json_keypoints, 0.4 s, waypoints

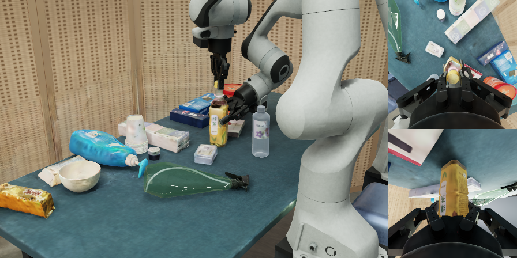R 538 -23 99, 26 86 -44, -96 29 -1, 67. L 537 -26 222, 0 0 -100, 85 -53 0, 30. Camera -382 1086 654, 63 -68 -38, -73 -68 0
{"right": {"points": [507.1, -125.4, 152.4, 580.2, -35.1, 99.4, 496.8, -10.0, 98.8]}, "left": {"points": [536.5, -26.5, 342.5, 558.0, -39.6, 222.5, 515.9, -13.2, 222.4]}}

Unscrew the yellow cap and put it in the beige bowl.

{"right": {"points": [505.2, -126.3, 152.1, 558.5, -30.7, 97.4, 513.1, -17.2, 97.4]}, "left": {"points": [536.8, -28.0, 342.2, 545.4, -33.8, 222.2, 528.1, -23.0, 222.2]}}
